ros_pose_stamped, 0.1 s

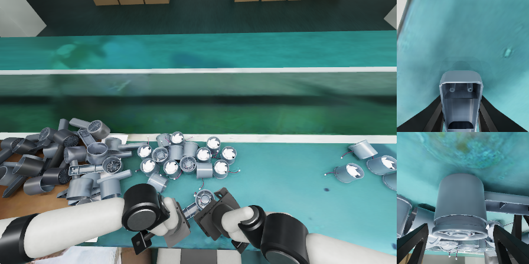R 302 -39 71, 37 36 -85, -68 74 1, 69. L 257 57 22, 5 -6 -100, 84 54 1, 32. Camera 259 -25 581, 50 4 -87, 2 -100 -3
right_pose: {position: {x: 0.3016, y: -0.0386, z: 0.0711}, orientation: {x: -0.348, y: 0.898, z: 0.105, w: 0.249}}
right_gripper: {position: 0.0687}
left_pose: {position: {x: 0.2573, y: 0.0566, z: 0.0217}, orientation: {x: 0.481, y: 0.876, z: -0.014, w: 0.035}}
left_gripper: {position: 0.0319}

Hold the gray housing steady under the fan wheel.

right_pose: {position: {x: 0.3075, y: -0.0320, z: 0.0955}, orientation: {x: -0.349, y: 0.890, z: 0.105, w: 0.273}}
right_gripper: {position: 0.0447}
left_pose: {position: {x: 0.2573, y: 0.0566, z: 0.0217}, orientation: {x: 0.481, y: 0.876, z: -0.013, w: 0.035}}
left_gripper: {position: 0.0196}
